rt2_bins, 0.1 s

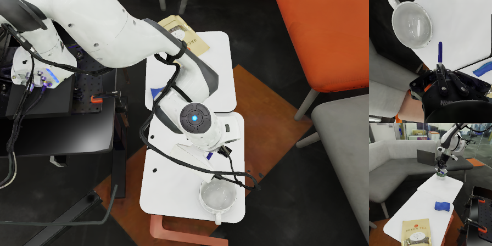R 525 -331 152, 22 18 -96, -75 66 -5, 10. Camera 400 -722 1098, 3 45 -89, 100 -7 0

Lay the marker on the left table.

0 124 139 127 124 129 135 255
